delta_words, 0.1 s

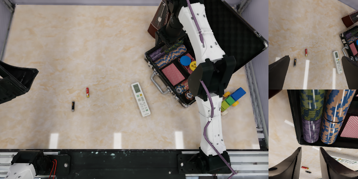R 121 687 417, -5 100 5, 58 7 -81, 33. L -296 457 189, 13 44 89, 88 -47 10, 93. Camera 779, 1 95 31, 100 -1 0

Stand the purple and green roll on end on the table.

R right 2 down 14 away 2 tipaway 0 close 1 L right 0
